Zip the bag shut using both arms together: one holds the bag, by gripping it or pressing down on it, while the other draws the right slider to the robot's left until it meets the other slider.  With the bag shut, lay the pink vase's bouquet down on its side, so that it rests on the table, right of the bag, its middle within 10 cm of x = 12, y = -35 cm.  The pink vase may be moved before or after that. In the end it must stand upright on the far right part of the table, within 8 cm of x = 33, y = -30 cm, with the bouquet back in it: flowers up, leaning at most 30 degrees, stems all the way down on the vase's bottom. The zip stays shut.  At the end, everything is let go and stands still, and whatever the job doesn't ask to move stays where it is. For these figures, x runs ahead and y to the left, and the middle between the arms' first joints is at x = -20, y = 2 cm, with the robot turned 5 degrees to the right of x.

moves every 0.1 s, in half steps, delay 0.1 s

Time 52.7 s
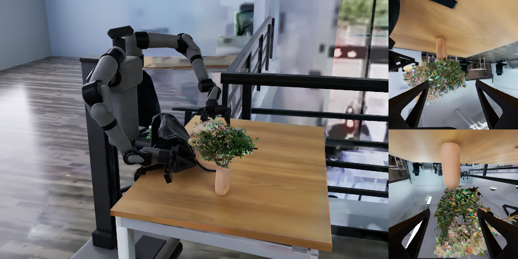C520 R497666625599511491509500600089e404594621 L526649674523557421596499528089e484570774

R469490495501502512500
R477488489499502508500e492464506
R482494496500502507500e499472506
R490490500499500506500
R496486501
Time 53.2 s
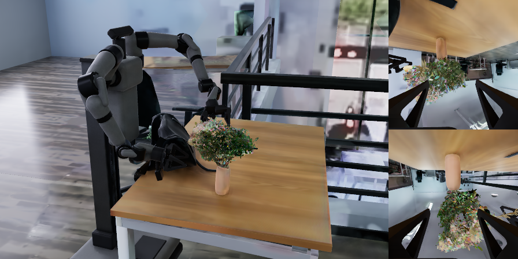C520 R490665625597520490511500599089e401586622 L526649674523557421596499528089e484570774

R487494499501500504500
R482500498500500507500
R487498499
R496496495
R498502497
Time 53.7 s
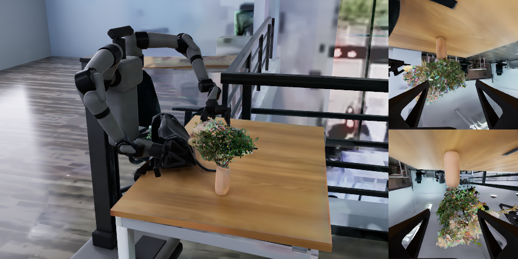C520 R489663625597522490510500600089e399583622 L526649674523557421596499528089e484570774

R498504497
R498504497
R498504497
R498504497
R498502497
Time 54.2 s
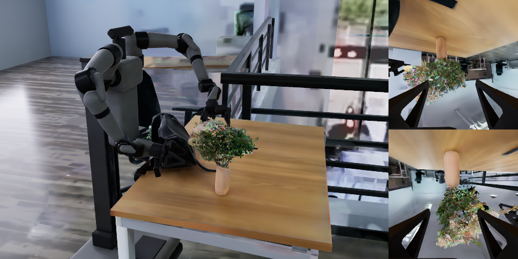C520 R489663625597523490510500600089e398583623 L526649674523557421596499528089e484570774

hold
hold
hold
hold
hold
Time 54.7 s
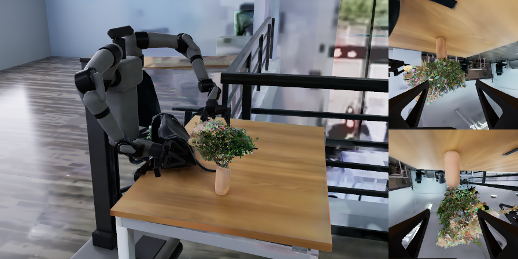C520 R489663625597523490510500600089e398583623 L526649674523557421596499528089e484570774

hold
hold
hold
hold
hold
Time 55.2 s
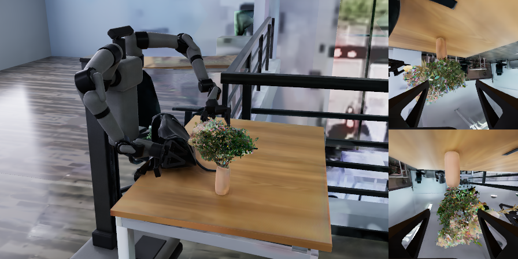C520 R489663625597523490510500600089e398583623 L526649674523557421596499528089e484570774

done
